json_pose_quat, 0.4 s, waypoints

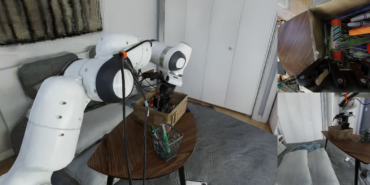R 620 51 72, -34 21 -92, 93 -7 -36, 25. Camera -56 -337 581, 72 53 -46, 58 -81 -3
{"arm": {"position": [0.620, 0.051, 0.072], "rotation": [0.195, -0.728, -0.654, 0.060], "gripper": 0.025}}

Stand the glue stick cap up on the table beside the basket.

{"arm": {"position": [0.596, 0.044, 0.190], "rotation": [0.094, -0.721, -0.678, 0.104], "gripper": 0.000}}
